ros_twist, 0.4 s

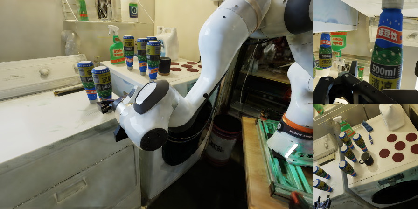R 717 279 26, 81 -57 -12, 56 82 -7, 88. Camera 330 718 308, 35 -80 -49, -91 -42 4

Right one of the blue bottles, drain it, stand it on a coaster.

twist: {linear: {x: 0.006, y: 0.007, z: -0.002}, angular: {x: -0.01, y: -0.06, z: 0.02}}
gripper: {position: 0.088}
